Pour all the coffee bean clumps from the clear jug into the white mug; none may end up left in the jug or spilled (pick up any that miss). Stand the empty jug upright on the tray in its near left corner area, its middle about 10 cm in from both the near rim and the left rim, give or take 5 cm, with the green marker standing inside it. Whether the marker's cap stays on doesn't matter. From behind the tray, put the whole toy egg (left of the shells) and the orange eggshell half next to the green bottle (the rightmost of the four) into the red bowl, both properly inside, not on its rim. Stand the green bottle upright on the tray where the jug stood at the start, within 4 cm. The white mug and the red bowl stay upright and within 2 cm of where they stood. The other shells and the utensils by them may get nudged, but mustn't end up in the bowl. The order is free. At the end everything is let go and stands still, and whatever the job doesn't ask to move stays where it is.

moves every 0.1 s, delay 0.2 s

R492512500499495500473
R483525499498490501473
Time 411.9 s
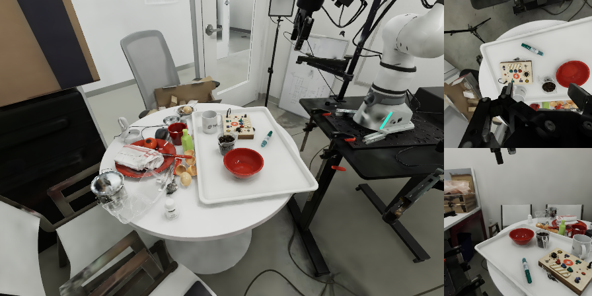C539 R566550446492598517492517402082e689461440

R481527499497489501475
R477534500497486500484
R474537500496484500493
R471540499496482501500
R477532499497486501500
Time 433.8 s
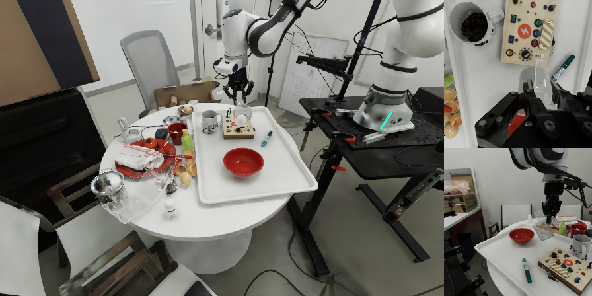C539 R524611455513599506597486518025e611476450

R519505475489493499490
R520505475488493499490
R521506472487492499490
R525507467485491498490
R518505476489493499490
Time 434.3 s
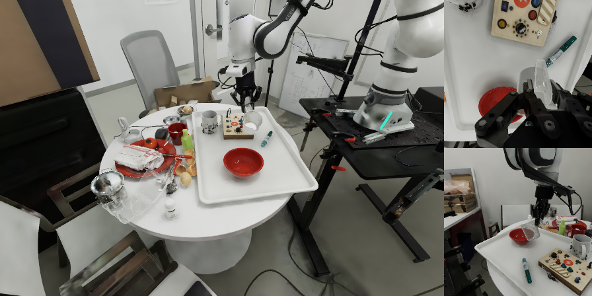C539 R533614443516598492595487528025e613474451

R518505475489493499490
R519505472488493499490
R523506466485492498490
R517504474488493499490
R517505474488493499490
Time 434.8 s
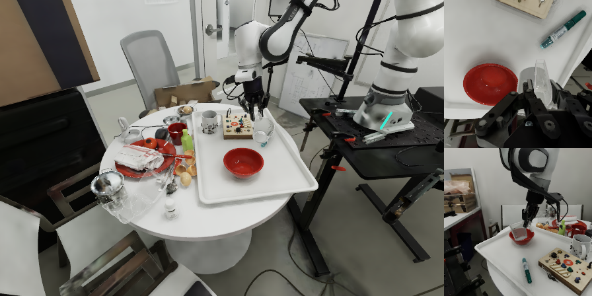C539 R541617433520596481592488537025e614474452

R518506471487492499490
R522508465485491498490
R515507473488494499490
R516510472487494498490
R516512469486493498490
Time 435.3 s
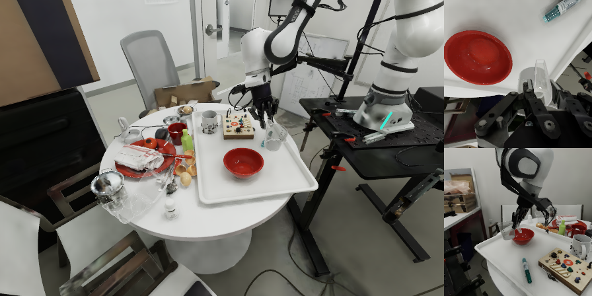C539 R551619421525591468587492548025e615474454

R519515464484492498490
R513513471487494498490
R511520473488495499490
R509526474489496499490
R506526477491496499490
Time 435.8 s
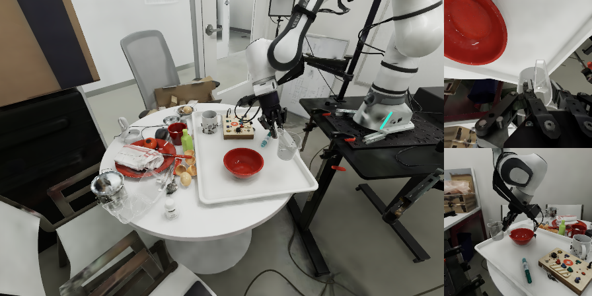C539 R559623411531586459583496556025e612477456

R503531480493498500490
R499532483494499500490
R497532486495499501490
R496527488496499500490
R494524490497499500490
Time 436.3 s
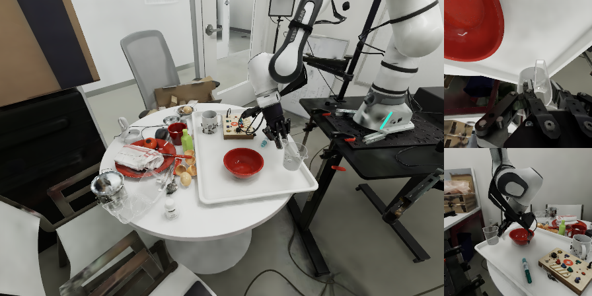C539 R564632406533583456582498558025e607482458

R492521491
R490519493
R490518494
R490518496
R490518498
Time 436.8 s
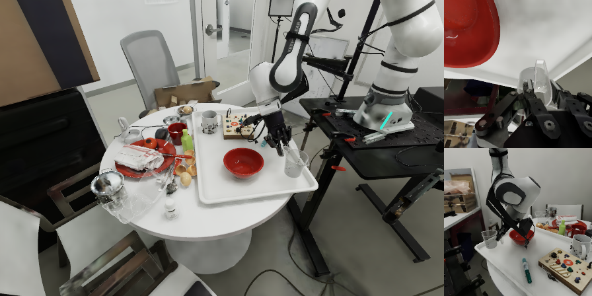C539 R565639403533582453582499557025e603487460

R490519499
R490518499
R490515499
R490512499
R490510500
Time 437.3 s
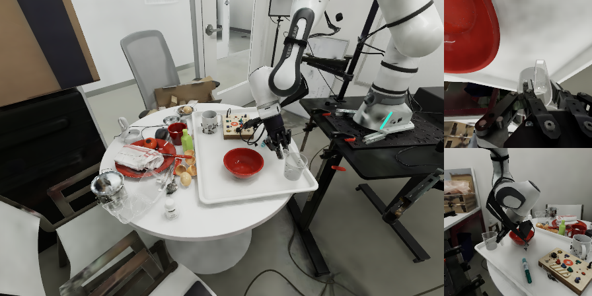C539 R565641403533582453582499557025e601489460

R490509500
R492508500
R495506499
R499503499
hold
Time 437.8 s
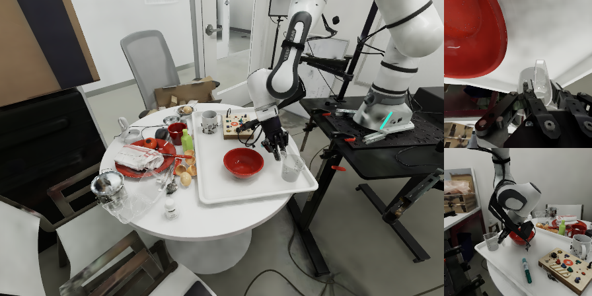C539 R563644403533582454581500558025e599492460

R502498500
R502497501
R502497501
R502497501
R502497501
R501497501
R501497501
R500497501
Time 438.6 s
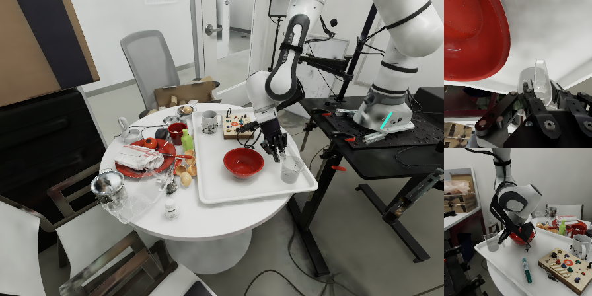C539 R563645402533582453581500558025e598493460

R500497501500500500527
R500498501500500500527
R500498501500500500527
R501499501500501501520
R501500501500501500511
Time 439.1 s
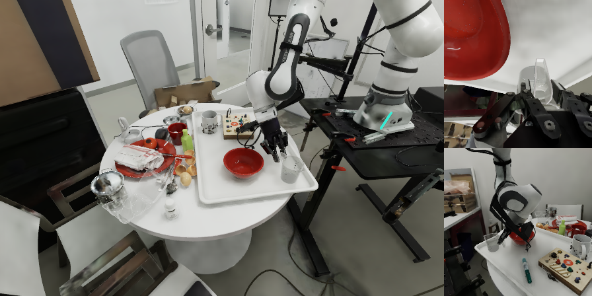C539 R563644402534582453581500559036e598493460

hold
hold
hold
hold
hold
hold
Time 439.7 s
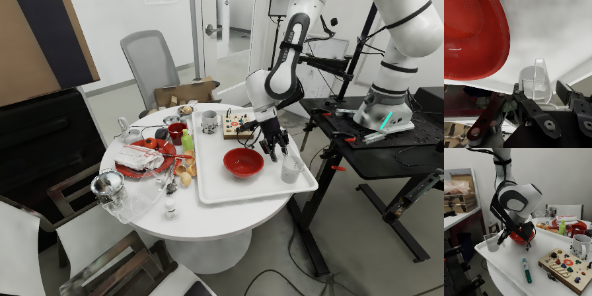C539 R563644403534582453581500558051e599492461

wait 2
R493485507
R487471516501501501500
R485466526506507501500
R487465532512512501500
R494474532516517500500
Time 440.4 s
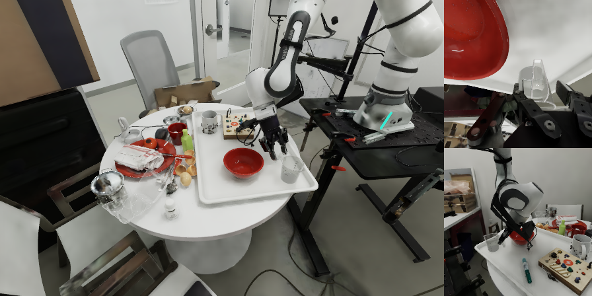C539 R561642405532582453582500557051e600491461

R500483530519519500500
R502492528520521500500
R502497527521521501500
R500498525522521501500
R499499526522521502500
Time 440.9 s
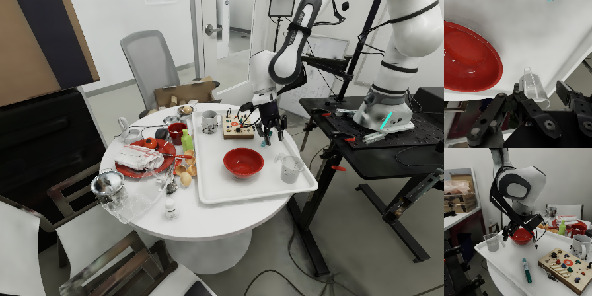C539 R558634417524590463592492539051e608481457

R497499526522521502500
R497499526522521503500
R496501526522521503494
R496502525521521503494
R495504524521522503500
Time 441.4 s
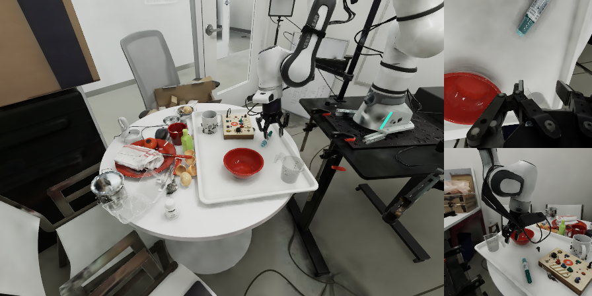C539 R558635427516597482598486511051e611476448

R494506523521522503500
R493508523521522503500
R492510521520520503500
R492510515514515503500
R492513513513513503500
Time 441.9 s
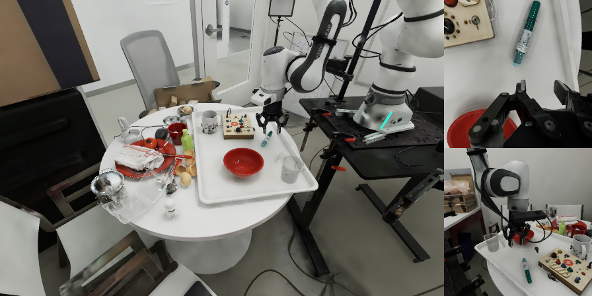C539 R558636437513599505597489479045e612475437

R490514514512512503500
R489514514512511503500
R487514512511509502500
R487513511511508502500
R487513511511508502500
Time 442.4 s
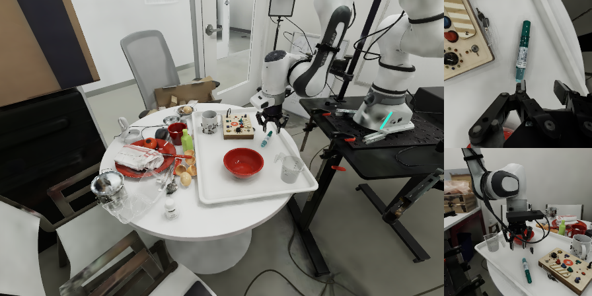C539 R558638441513598516593493463045e611477430

R488512511511508502500
R488511510509507501500
R489508507507504501500
R490506506506502500500
R491505505505501500500
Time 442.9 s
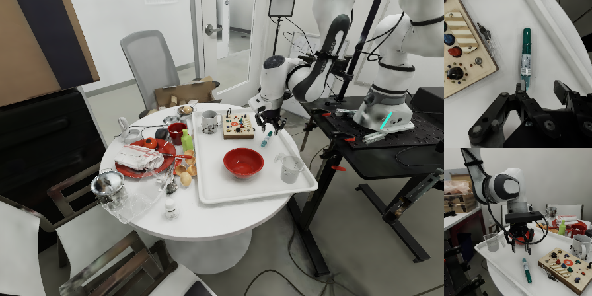C539 R557640444513597522589498455045e609480425

R492504504504501500500
R492504503504501500500
R492504503504501500500
R493504502503500500500
R495503501
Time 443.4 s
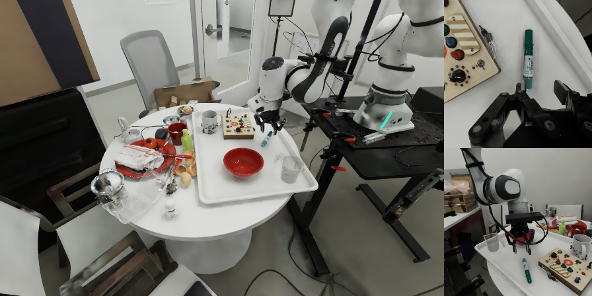C539 R556641445513596524588499453045e608481424

R498502501
hold
hold
hold
hold
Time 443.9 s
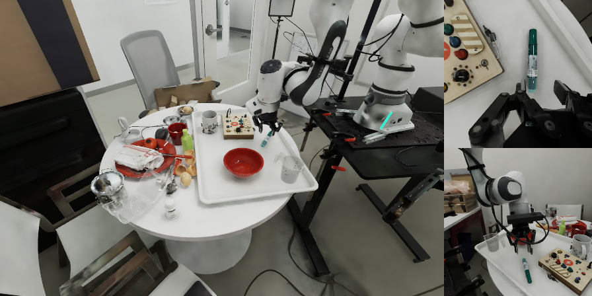C539 R555642445513596526589500454045e607483422

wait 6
R501509503503500498500
R502520506506501496500
R501531509509501495500
R498540512512501495500
R496540511510500496500
R495537509508500497500
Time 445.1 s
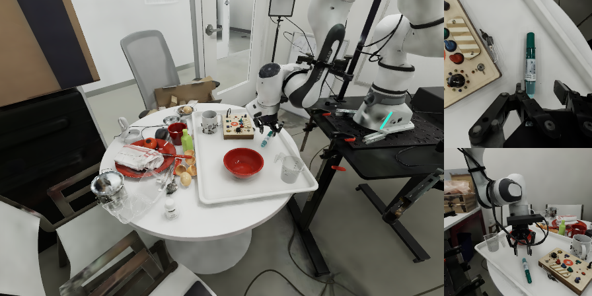C539 R557646447518593531588499453045e605486420

R495531508505500498500
R495526507504500499500
R495519504
R495513502
R496510501
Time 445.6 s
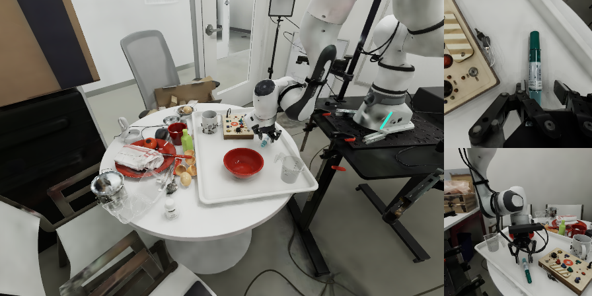C539 R557655449520591537588499453045e599495415

R496508500
R497507500500500501460
R498507500500500501460
R498507500500500500460
R498506500500500501466
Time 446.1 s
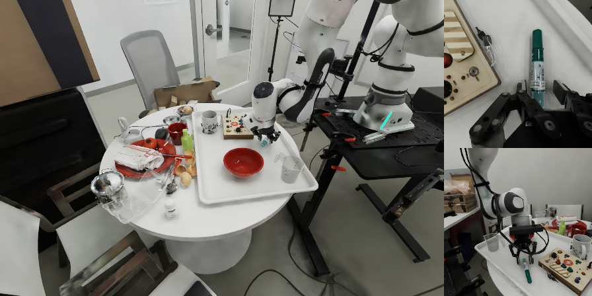C539 R556656449520590537588500453034e598496415

R498504500500500501475
R499503499500500501478
R499503499500500501478
R499503499500500501478
R499503499
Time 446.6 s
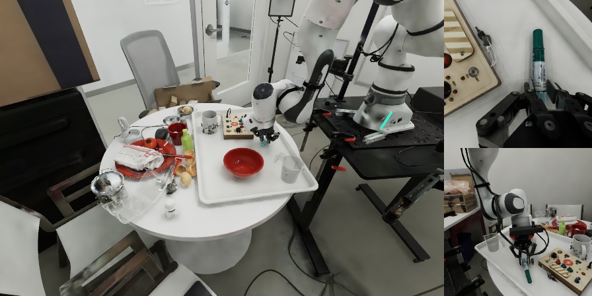C539 R556657449520590538588500453022e599496415

R499503499
R499503499
R499503499
R499487499
R499471499
R501453492495496500490
R505437485490493500490
R513435477484490498490
R521438472479487497490
R525446469476485496490
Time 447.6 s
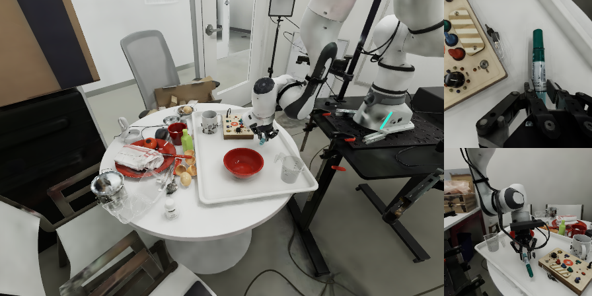C539 R552650447516592536590501456022e601492416

R526452469475484497490
R525456468475484497490
R523457467475484498490
R522458466475483499490
R521459467475483500490
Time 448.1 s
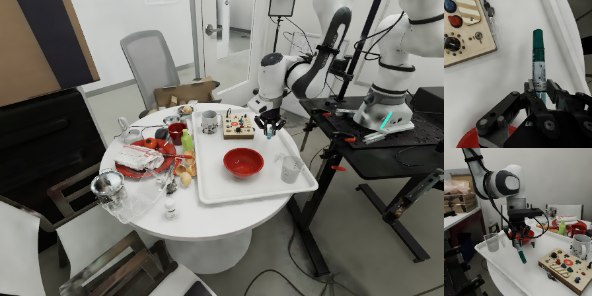C539 R556637435515598515596489474022e611477429

R521460468475483500490
R522461469476483499490
R522463468476482499490
R522465467476482500490
R521467466476482501490
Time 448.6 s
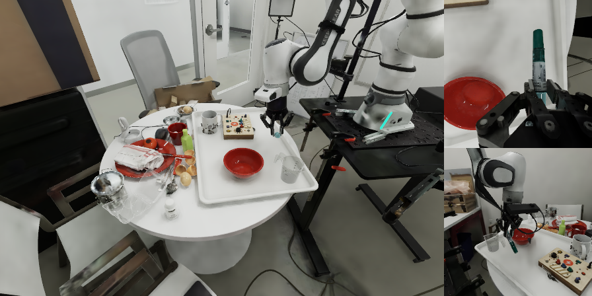C539 R561626421516598487599483498022e619470438

R521469466476482501490
R521472465476482501490
R520473464476482501490
R518474463476482501490
R515475463476483502490
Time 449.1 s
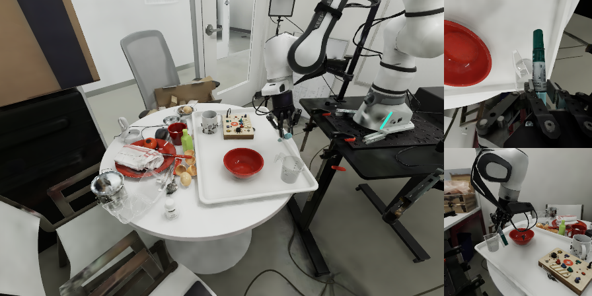C539 R566621408522592467597484520022e622468441

R509479472481488502490
R507482475482489502490
R506484477484490502490
R506486478484491502490
R505487480485492502490
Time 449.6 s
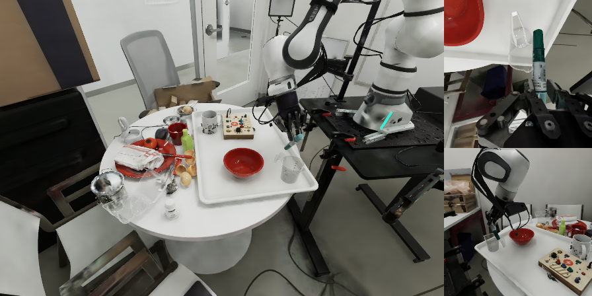C539 R571616396529583452591490539022e622468442

R503488485488494502490
R502488487489495501490
R502488488489495501490
R502488487489495502490
R502488487489496502490
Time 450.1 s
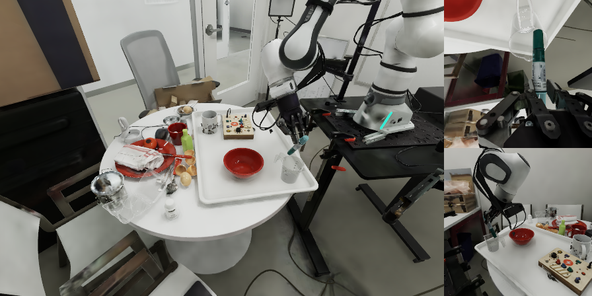C539 R573615391533578447588493546022e620469442

R502488487489496502490
R502488489490496502490
R501488492491497502490
R500489494492498502490
R500489495493499502490
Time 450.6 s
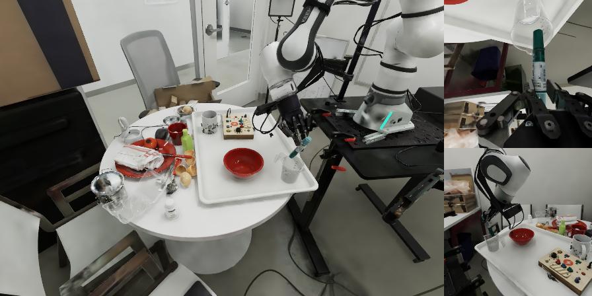C539 R573614388536575444586496550022e619470443

R500489496493499502490
R500489496494499501490
R500490498495499501490
R500492499497499501490
R500495500
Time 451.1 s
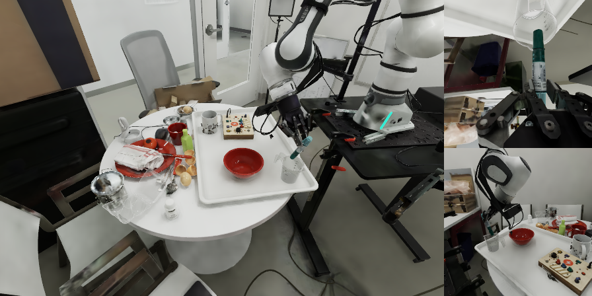C539 R573613387536573441586498551022e619470443

R501497500
R502497500
R502498501
R502498501
R502500502
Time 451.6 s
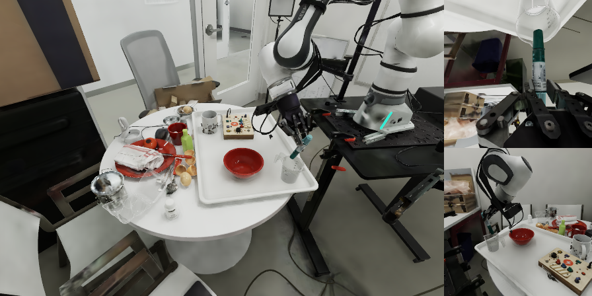C539 R573612387536571440586500551022e619470444

R503501502
R503501501
R503501501
hold
hold
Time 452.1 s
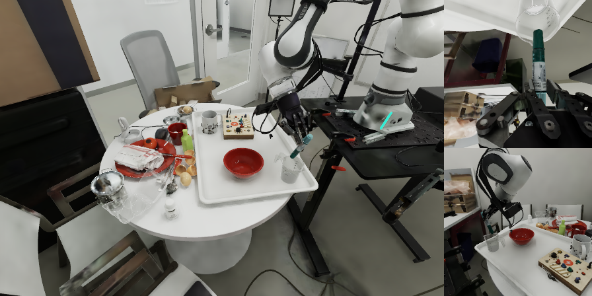C539 R573611387536572440586500552022e619470444

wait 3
R499516500
R499531500
R498531500
R498542499
R497550498
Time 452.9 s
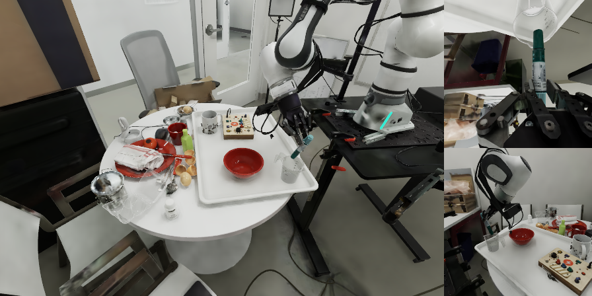C539 R574614388536572440586499551022e618471444

R494546498
R493544497e463532513
R491541496e466533514
R490536496
R491533497
